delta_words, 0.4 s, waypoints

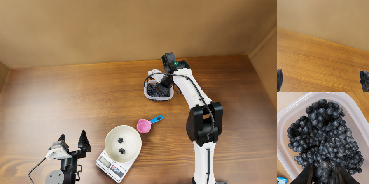R 111 768 425, -21 97 15, 58 1 81, 21. L -274 670 156, -10 8 99, 96 -25 11, 88. Camera 865, -1 88 47, 100 1 0

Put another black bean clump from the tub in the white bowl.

R left 30 up 19 near 4 tipnear 2 cw 20 tipleft 4 close 2 L right 0 tipaway 0
